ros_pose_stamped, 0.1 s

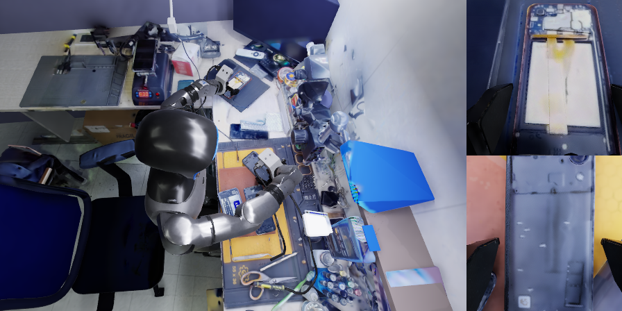R 251 103 28, -35 36 -86, 74 68 -1, 81. L 113 516 17, 50 60 -63, 77 -63 1, 81. Camera 135 -167 800, -1 40 -92, 100 2 0
right_pose: {position: {x: 0.2508, y: 0.1034, z: 0.0275}, orientation: {x: -0.389, y: -0.884, z: -0.099, w: 0.241}}
right_gripper: {position: 0.0810}
left_pose: {position: {x: 0.1126, y: 0.5157, z: 0.0171}, orientation: {x: -0.814, y: -0.388, z: -0.392, w: 0.183}}
left_gripper: {position: 0.0808}

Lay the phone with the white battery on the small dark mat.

right_pose: {position: {x: 0.2504, y: 0.1037, z: 0.0381}, orientation: {x: -0.389, y: -0.884, z: -0.098, w: 0.241}}
right_gripper: {position: 0.0818}
left_pose: {position: {x: 0.1126, y: 0.5157, z: 0.0171}, orientation: {x: -0.814, y: -0.388, z: -0.391, w: 0.183}}
left_gripper: {position: 0.0818}
